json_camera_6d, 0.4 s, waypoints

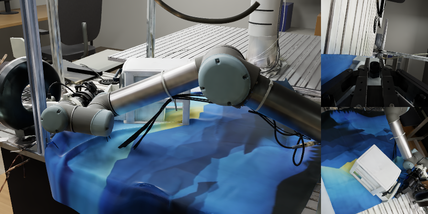R -237 -40 1408, 15 -20 97, -7 -98 -19, 21. Camera 564, 1 -93 -37
{"arm": {"position": [-0.237, -0.040, 1.408], "rotation": [-0.986, 0.041, 0.163, -0.072, -0.979, -0.191], "gripper": 0.021}}

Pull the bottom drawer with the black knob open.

{"arm": {"position": [-0.241, -0.038, 1.409], "rotation": [-0.986, 0.038, 0.162, -0.069, -0.980, -0.189], "gripper": 0.001}}
